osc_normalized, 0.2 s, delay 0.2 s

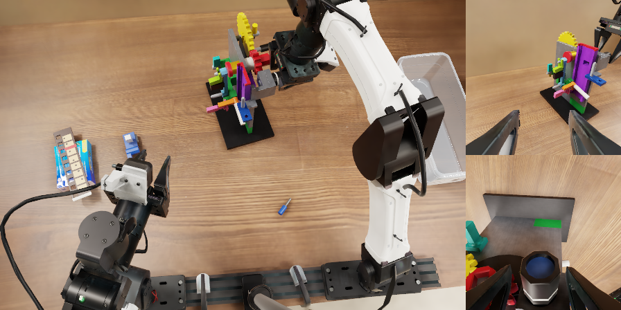R 406 -82 197, 4 28 -96, -97 -22 -11, 49. L 217 172 246, 93 -33 -14, -33 -94 0, 44. Camera -41 47 891, 37 -2 -93, -8 -100 -1

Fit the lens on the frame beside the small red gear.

[-0.027, -0.026, 0.054, 0.034, -0.165, -0.007, -0.05, 0.000, 0.000, 0.000, 0.000, 0.000, 0.000, 0.07]
